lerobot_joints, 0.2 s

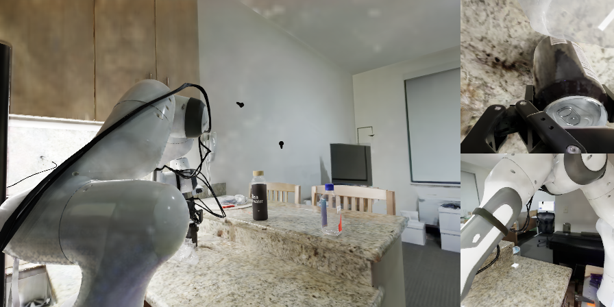R joints 35 38 13 -95 -21 146 31, 521 537 254, 23 13 -96, -52 86 -1, 68. Camera -87 -350 569, 71 70 3, 70 -71 -4
{"j1.pos": 35.3, "j2.pos": 37.7, "j3.pos": 12.9, "j4.pos": -94.6, "j5.pos": -21.0, "j6.pos": 145.5, "j7.pos": 30.6, "grip.pos": 77}

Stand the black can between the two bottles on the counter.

{"j1.pos": 35.3, "j2.pos": 37.7, "j3.pos": 12.9, "j4.pos": -94.6, "j5.pos": -21.0, "j6.pos": 145.6, "j7.pos": 30.6, "grip.pos": 31}
